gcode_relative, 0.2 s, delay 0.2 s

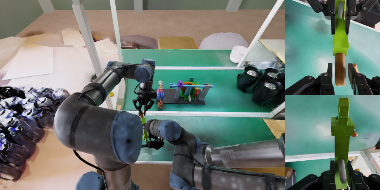R 310 6 175, 48 33 -81, -23 94 25, 19. L 390 23 183, -49 11 -86, -23 94 25, 27. Camera -85 -1 914, 65 2 -76, 3 -100 -1

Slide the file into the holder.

T1 G91 G1 X-0.3 Y0.2 Z-0.1 A0.0 B0.0 C0.0 S0.0
T2 G91 G1 X3.9 Y-0.7 Z6.6 A0.0 B0.0 C0.0 S39.8
